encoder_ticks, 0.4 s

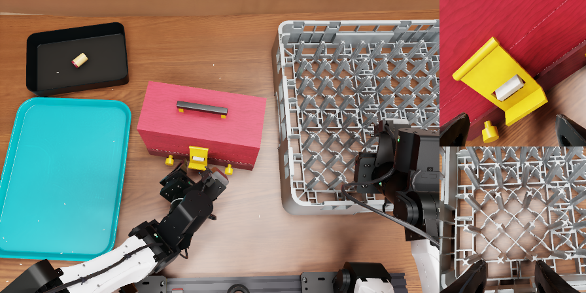R joints -3 53 55 -61 0 0, 237 -265 215, 55 -3 -83, -6 -100 0, 32. L joints -49 73 15 20 -34 20, 259 87 84, 84 -14 -52, -46 -68 -57, 61. Camera 32 36 907, 33 -1 -94, -2 -100 1
2013,2652,2672,1358,2045,2047,32,1495,2877,2214,2277,1659,2275,61

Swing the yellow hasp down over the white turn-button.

2013,2652,2672,1358,2045,2047,33,1475,2841,2234,2229,1636,2772,26
